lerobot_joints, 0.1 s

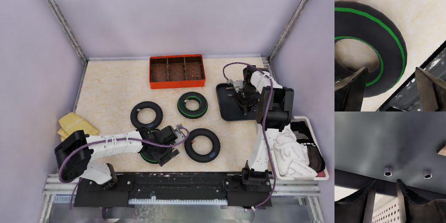R joints -5 121 91 -61 1 -32, 360 -358 36, -5 -1 -100, 45 -89 -2, 31. L joints -64 82 46 -37 -3 -7, 119 76 56, 17 -26 -95, -83 -55 0, 72. Camera -160 10 979, 48 4 -88, 1 -100 -4
{"right_j1.pos": -4.8, "right_j2.pos": 121.4, "right_j3.pos": 91.4, "right_j4.pos": -61.4, "right_j5.pos": 1.0, "right_j6.pos": -32.2, "right_grip.pos": 37, "left_j1.pos": -64.3, "left_j2.pos": 81.9, "left_j3.pos": 46.4, "left_j4.pos": -36.6, "left_j5.pos": -2.9, "left_j6.pos": -6.7, "left_grip.pos": 84}

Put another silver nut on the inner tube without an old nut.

{"right_j1.pos": -4.9, "right_j2.pos": 121.8, "right_j3.pos": 90.5, "right_j4.pos": -58.8, "right_j5.pos": 0.4, "right_j6.pos": -32.3, "right_grip.pos": 37, "left_j1.pos": -64.8, "left_j2.pos": 84.6, "left_j3.pos": 44.3, "left_j4.pos": -31.6, "left_j5.pos": -3.1, "left_j6.pos": -6.3, "left_grip.pos": 84}
